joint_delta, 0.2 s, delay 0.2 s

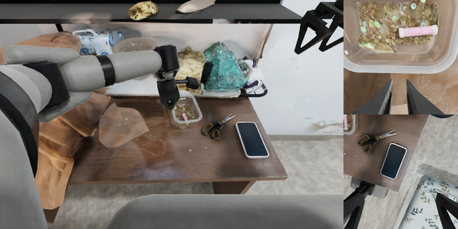R joints -94 57 -62 -83 57 89 -46, 477 -298 339, 13 14 -98, 35 -93 -9, 89. L joints -61 25 -64 -89 3 60 -60, 542 59 77, 4 -10 -99, -98 -19 -2, 18. Torso joints 579. Base. Camera 62 58 527, 69 -1 -72, 0 -100 1

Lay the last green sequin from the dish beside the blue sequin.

L503430501536499532503501 B500500500
